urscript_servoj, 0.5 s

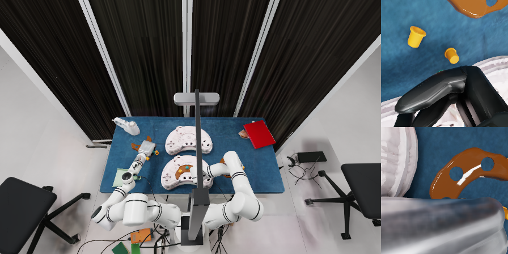R joints 76 -114 28 -83 46 118 -31, 310 -226 49, 17 9 -98, 55 -83 2, 39, tips -15 92 121, -29 124 143, -35 81 101, -52 80 94, -58 82 63. L joints 2 -104 -65 -93 38 5 108, 435 254 81, 16 -32 -93, 92 -30 26, 17, tips 8 94 118, 24 110 143, 29 81 93, 42 77 76, 60 72 74. Camera -174 23 1278, 56 -1 -83, 1 -100 2
servoj([1.3341, -1.9976, 0.4863, -1.4425, 0.8050, 2.0641, -0.5394]) # right
rq_move(158) # right
set_thumb([-0.015, 0.092, 0.121]) # right
set_index([-0.029, 0.124, 0.143]) # right
set_middle([-0.035, 0.081, 0.101]) # right
set_ring([-0.052, 0.080, 0.094]) # right
set_little([-0.058, 0.082, 0.063]) # right
servoj([0.0305, -1.8166, -1.1276, -1.6227, 0.6608, 0.0822, 1.8795]) # left
rq_move(212) # left
set_thumb([0.008, 0.094, 0.118]) # left
set_index([0.024, 0.110, 0.143]) # left
set_middle([0.029, 0.081, 0.093]) # left
set_ring([0.042, 0.077, 0.076]) # left
set_little([0.060, 0.072, 0.074]) # left

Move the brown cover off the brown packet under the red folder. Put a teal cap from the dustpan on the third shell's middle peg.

servoj([1.4182, -2.0446, 0.4030, -1.3585, 0.9322, 2.0132, -0.4477]) # right
rq_move(217) # right
set_thumb([-0.016, 0.092, 0.121]) # right
servoj([-0.2050, -1.7940, -1.0615, -1.5659, 0.5927, 0.1655, 1.8569]) # left
rq_move(255) # left
set_thumb([0.008, 0.094, 0.119]) # left
